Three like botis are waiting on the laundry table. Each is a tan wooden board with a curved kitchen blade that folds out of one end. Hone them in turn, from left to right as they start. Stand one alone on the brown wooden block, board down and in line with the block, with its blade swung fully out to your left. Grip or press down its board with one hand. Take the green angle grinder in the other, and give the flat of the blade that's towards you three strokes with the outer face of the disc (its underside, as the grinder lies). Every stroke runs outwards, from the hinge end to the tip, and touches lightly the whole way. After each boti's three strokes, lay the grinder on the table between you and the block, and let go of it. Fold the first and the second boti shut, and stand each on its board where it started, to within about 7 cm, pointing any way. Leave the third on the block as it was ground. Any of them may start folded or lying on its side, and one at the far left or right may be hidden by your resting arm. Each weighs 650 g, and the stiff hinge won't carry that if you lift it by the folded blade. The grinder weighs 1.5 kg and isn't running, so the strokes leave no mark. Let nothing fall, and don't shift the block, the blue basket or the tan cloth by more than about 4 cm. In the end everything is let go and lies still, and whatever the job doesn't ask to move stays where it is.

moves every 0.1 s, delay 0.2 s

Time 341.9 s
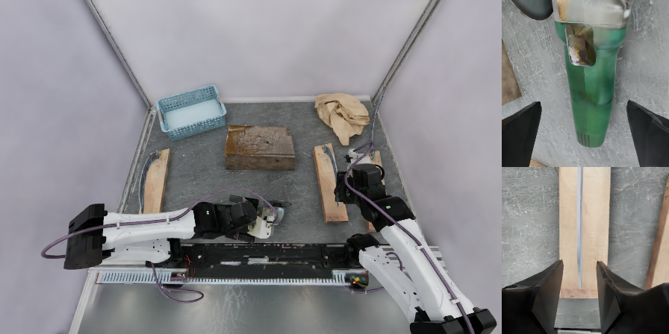C560 R571682332500572570600500500035 L485693315540583539486547413086

hold
R513484510502499496540
R527469518504498492540
R535467528506499490540
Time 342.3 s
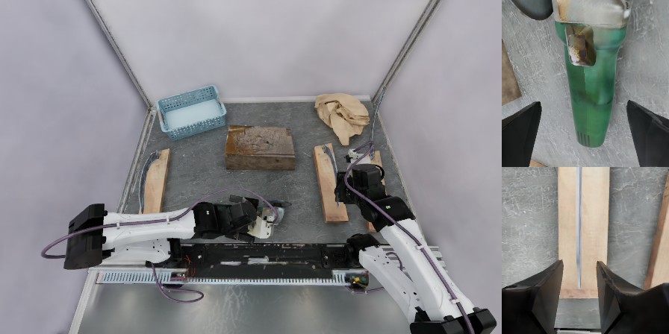C560 R571682332501572570600499500046 L485693315540583539486547413086

R535466535508500491514
R529474537509499492509
R520479533508498494500
R521481537511497493500
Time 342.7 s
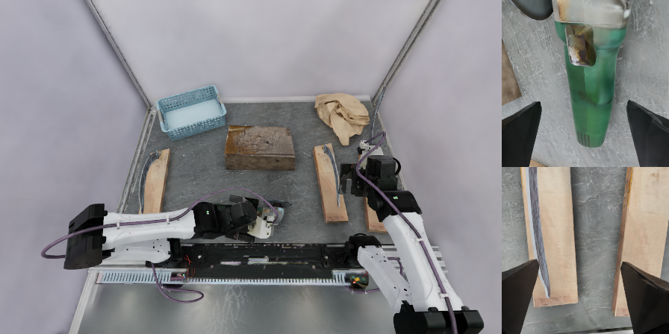C560 R584678338513571569599489493086 L485693315540583539486547413086

R523483541512497492500
R528487546513498491500
R522490539511498493500
R523496538510498493500
